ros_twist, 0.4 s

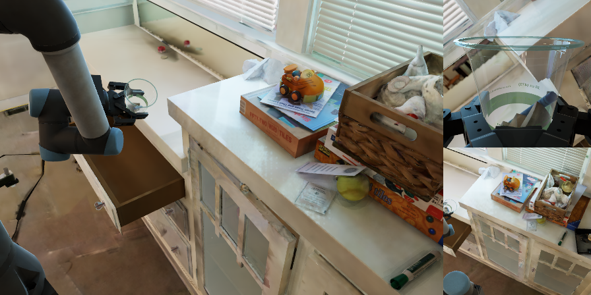R 549 344 370, 90 -34 -28, -44 -72 -54, 66. Camera 23 -450 908, 59 53 -61, 66 -75 0

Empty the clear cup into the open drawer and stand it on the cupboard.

twist: {linear: {x: 0.032, y: 0.190, z: -0.187}, angular: {x: 0.55, y: 0.10, z: -0.20}}
gripper: {position: 0.066}
